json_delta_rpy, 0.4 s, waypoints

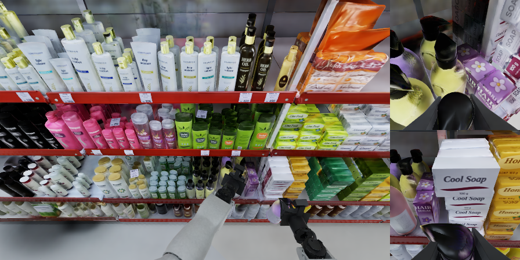R 504 -306 231, 94 4 -33, 4 -100 -1, 30. L 646 -134 194, 76 -48 -44, -53 -85 0, 30. Base. Camera 157 62 1042, 68 2 -73, 2 -100 -1

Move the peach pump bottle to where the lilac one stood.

{"right": {"position": {"x": 0.2, "y": 0.0, "z": 0.1}, "grip": 0.16}, "left": {"position": {"x": -2.1, "y": -1.3, "z": 1.6}, "rotation": {"roll": -0.1, "pitch": -0.2, "yaw": 0.1}, "grip": 0.16}, "base": {"forward": -0.2, "left": -0.3, "turn_left": 0.0}}
